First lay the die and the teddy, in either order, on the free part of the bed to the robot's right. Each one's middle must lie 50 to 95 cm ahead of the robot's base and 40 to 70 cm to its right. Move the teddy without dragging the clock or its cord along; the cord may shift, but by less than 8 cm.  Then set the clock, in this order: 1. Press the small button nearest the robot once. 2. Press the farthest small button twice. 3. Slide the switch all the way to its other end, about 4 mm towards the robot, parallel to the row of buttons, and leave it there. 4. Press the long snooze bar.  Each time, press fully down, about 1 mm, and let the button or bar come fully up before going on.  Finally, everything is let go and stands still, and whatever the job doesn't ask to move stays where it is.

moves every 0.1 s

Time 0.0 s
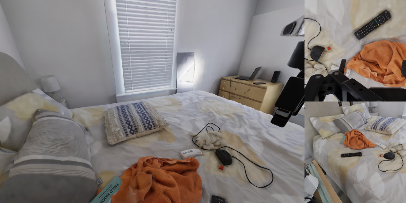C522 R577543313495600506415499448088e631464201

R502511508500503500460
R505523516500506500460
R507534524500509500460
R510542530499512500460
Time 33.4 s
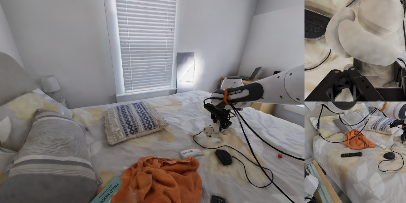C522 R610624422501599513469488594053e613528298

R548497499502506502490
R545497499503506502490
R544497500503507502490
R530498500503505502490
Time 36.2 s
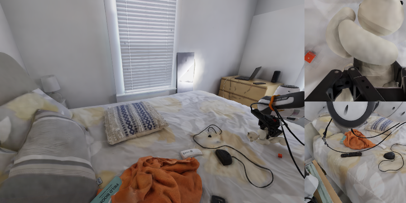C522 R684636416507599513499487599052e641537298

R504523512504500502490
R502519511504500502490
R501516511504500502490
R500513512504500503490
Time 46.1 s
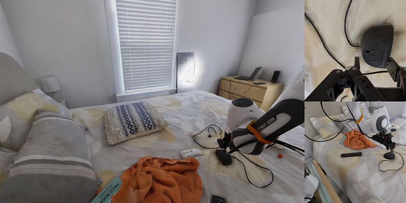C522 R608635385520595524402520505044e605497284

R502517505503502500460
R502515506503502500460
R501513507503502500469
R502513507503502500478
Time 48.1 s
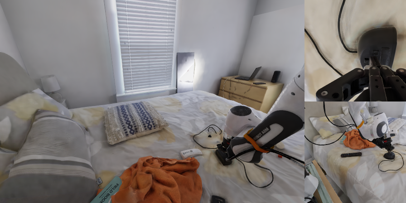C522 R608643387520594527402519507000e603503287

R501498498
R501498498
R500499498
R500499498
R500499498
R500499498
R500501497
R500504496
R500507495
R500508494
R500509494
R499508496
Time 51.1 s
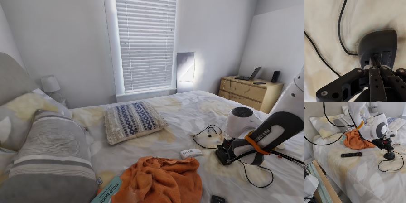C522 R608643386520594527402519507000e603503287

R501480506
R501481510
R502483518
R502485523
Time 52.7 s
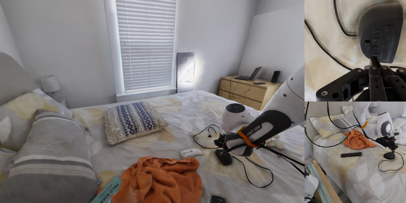C522 R609643396521594528402520508000e605509290

R501493507
R501491506
R501492506
R501494503
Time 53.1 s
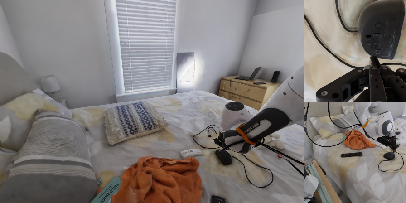C522 R609642398521594527402519507000e606509291

R500496500
R499498498
R499499497
R499499497
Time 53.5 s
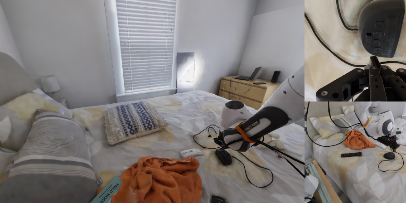C522 R609642398520594527402519507000e606509291

R500498497
R501498497
R501498497
R501498497
R501499497
R501499497
R501499498
hold
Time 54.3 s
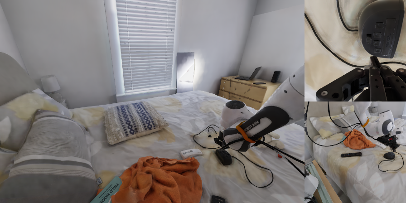C522 R609641398520594526402519507000e606509291

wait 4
R499502500
R499504500
R499506500
R499507500
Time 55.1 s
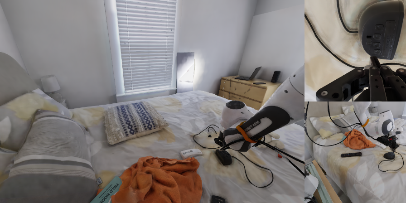C522 R609641397520594526402519507000e606508290

R499508501
R499508502
R499507503
R499507504
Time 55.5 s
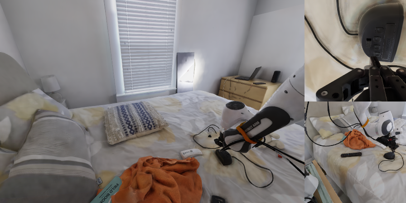C522 R609642396520595526402519507000e606508290

R499506504
R499506505
R499506505
R499505505
R499503506
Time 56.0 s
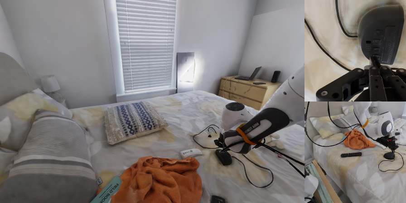C522 R609643396520595526402519506000e606509291

R499501506
R499500505
R500500504
R500500502
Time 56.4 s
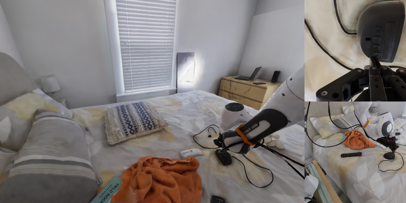C522 R609644397520594527402519507000e606510291

hold
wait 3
R500502498
R500505496
R500506496
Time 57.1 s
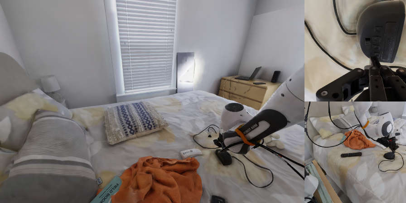C522 R609644397520594527402519507000e605511291

R500506496
R500506495
R500504496
R500504495
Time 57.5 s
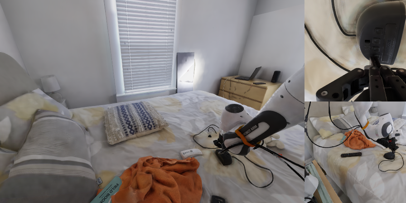C522 R609645397520594527402519507000e605511291

R500504495
R500504495
R500504495
R500504495
R500504495
R500504495
R500504495
R500504495
R500503495
R500503495
R500503495
R500498499
R501493503
R501493503
R501494503
R501494503
R501494503
R501494503
R501494503
R501494503
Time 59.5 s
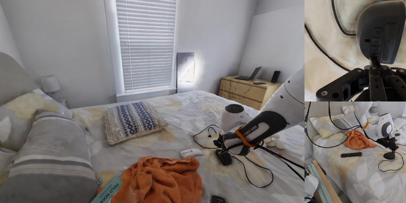C522 R609645398520594528402519507000e605511291

R501494502
R500495502
R500496501
R500496500
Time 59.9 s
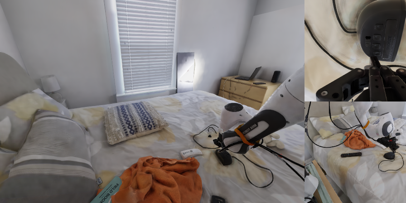C522 R609644398520594527402519508000e606511292

R500497499
R500498499
R499499498
R500499498
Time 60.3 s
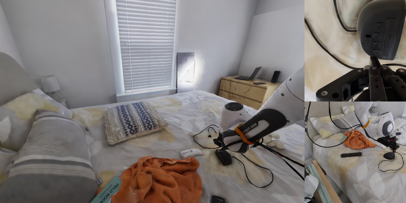C522 R609644399520594527402519507000e606511291

hold
hold
hold
hold
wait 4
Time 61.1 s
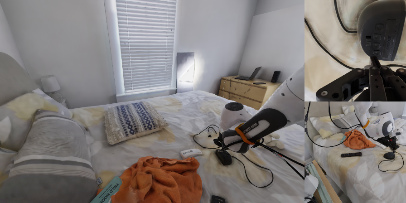C522 R609644398520594526402519507000e606511291

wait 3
R499503500
R499506499
R499507499
R499508498
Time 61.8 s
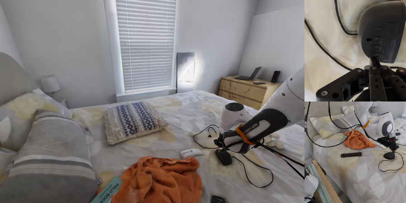C522 R609644397520594526402519507000e606510291

R499509499
R498508500
R498506502
R497506503
R497506503
R497506503
R497506503
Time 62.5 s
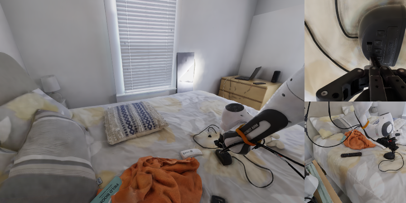C522 R609645396520595525402519507000e606510291

R497505503
R498505503
R499505502
R500504502
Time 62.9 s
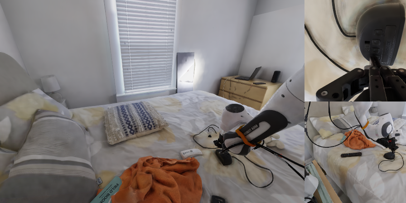C522 R608645397520594527402519506000e606511291

R501504501
R501504501
R501504500
R501504500
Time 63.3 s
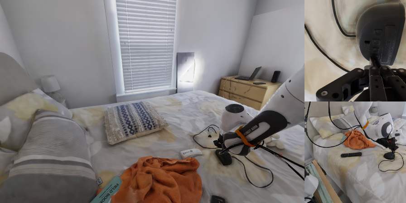C522 R608645397520594527402519506000e605511291

R501504500
R501504500
R501504500
R501504500
R501504500
R501498500
R501491500
R501486500
R501482501
R501480501
R501479501
R505479500
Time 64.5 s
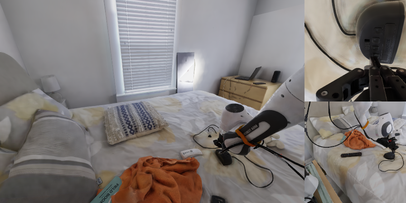C522 R608644397520594527402519507000e605511291

R510480500
R512484499
R513487498
R510487497
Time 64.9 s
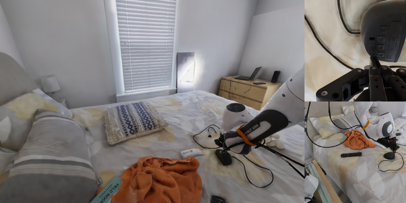C522 R611644398521594527402519507000e606510291

R508490497
R505492497
R504494498
R503495498
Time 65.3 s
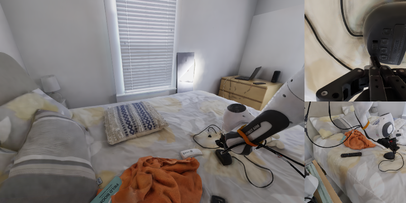C522 R611645397521594527402520508000e606511291

R503496499
R503496500
R502495501
R502495501
R502495501
R502495501
R502495501
R502495501
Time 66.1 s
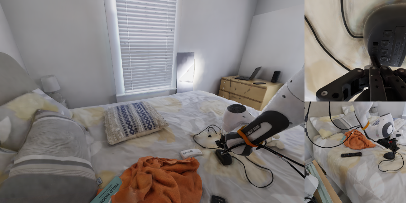C522 R612645397521594527402520508000e606511292

R502495500
R501495500
R499495500
R498495500
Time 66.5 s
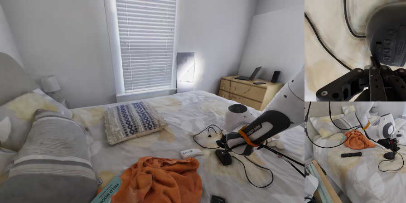C522 R613645397521594527402519507000e607511292

R498495499
R499495499
R500497498
R501499497
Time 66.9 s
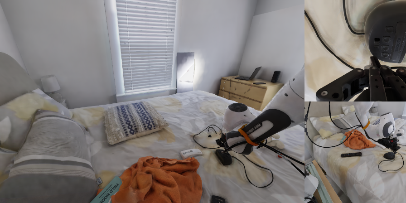C522 R612644398520594527402519507000e607510291

R501500497
R501501497
R500500498
hold
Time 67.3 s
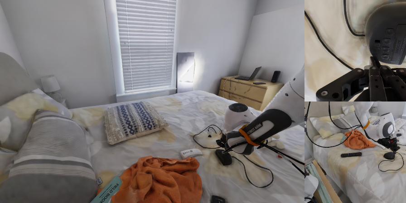C522 R612644397520594527402519507000e607510291

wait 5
R500501498
R500502497
R500503496
R500503496
R500503496
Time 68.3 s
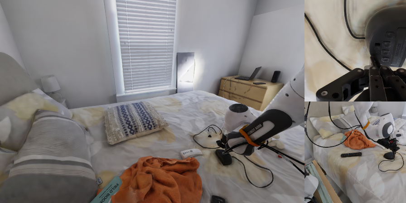C522 R612645396520594526402519507000e607510291

R499502496
R499501496
R498500496
R498500496
